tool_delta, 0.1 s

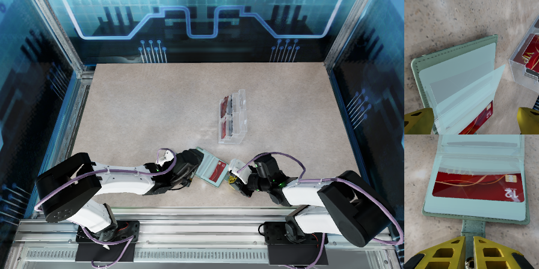R 101 917 352, -68 66 33, 43 -1 90, 5. L -32 880 394, 41 71 57, 42 -70 57, 70. Camera 933, -1 86 51, 100 1 0

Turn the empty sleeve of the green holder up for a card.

R500500500500500500499 L503498506500500501499
